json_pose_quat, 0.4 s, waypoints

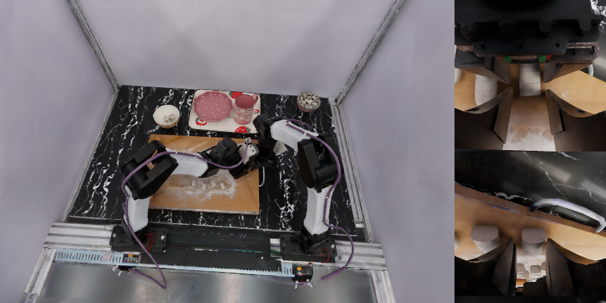R 312 -100 35, -7 13 -99, -90 -43 1, 45. L 296 -74 38, 33 -74 -58, -91 -41 0, 45. Camera -162 1 934, 51 0 -86, 4 -100 2
{"right": {"position": [0.312, -0.100, 0.035], "rotation": [0.036, -0.845, 0.530, 0.063], "gripper": 0.045}, "left": {"position": [0.296, -0.074, 0.038], "rotation": [0.251, 0.746, -0.481, 0.385], "gripper": 0.045}}

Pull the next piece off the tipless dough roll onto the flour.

{"right": {"position": [0.310, -0.101, 0.032], "rotation": [0.029, -0.844, 0.531, 0.067], "gripper": 0.040}, "left": {"position": [0.297, -0.074, 0.039], "rotation": [0.251, 0.746, -0.481, 0.387], "gripper": 0.040}}
